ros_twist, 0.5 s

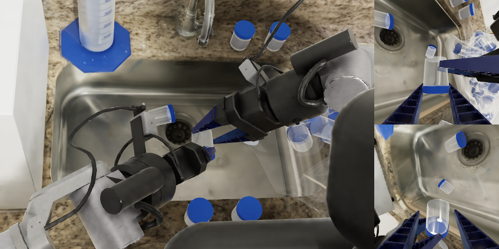R 345 8 204, 7 64 -77, -5 -77 -64, 63. L 308 20 197, 54 -65 -54, 6 -61 79, 44. Camera 3 207 954, 43 -19 -88, -8 -98 17

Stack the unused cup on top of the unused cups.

right_twist: {linear: {x: 0.034, y: -0.015, z: -0.009}, angular: {x: -0.21, y: -0.66, z: 0.67}}
right_gripper: {position: 0.056}
left_twist: {linear: {x: -0.124, y: -0.100, z: 0.158}, angular: {x: -0.52, y: 1.78, z: 0.55}}
left_gripper: {position: 0.033}
